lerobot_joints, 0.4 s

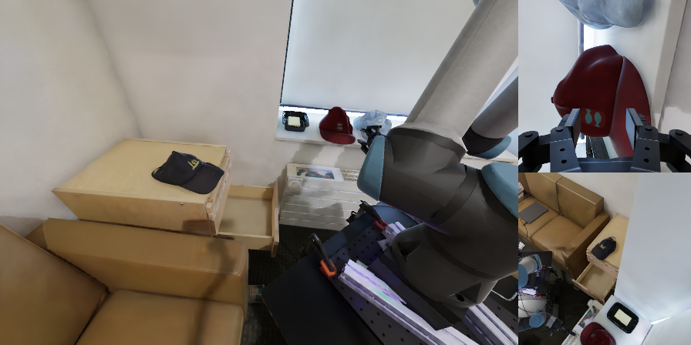R joints -256 -53 121 -49 44 -104, 431 -440 116, 85 -47 -22, -20 10 -97, 42. Camera 73 411 500, 62 -45 -64, -55 -83 5
{"j1.pos": -255.9, "j2.pos": -53.1, "j3.pos": 121.4, "j4.pos": -49.2, "j5.pos": 44.4, "j6.pos": -104.1, "grip.pos": 50}

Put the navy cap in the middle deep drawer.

{"j1.pos": -240.6, "j2.pos": -50.7, "j3.pos": 123.0, "j4.pos": -53.8, "j5.pos": 42.6, "j6.pos": -103.6, "grip.pos": 50}
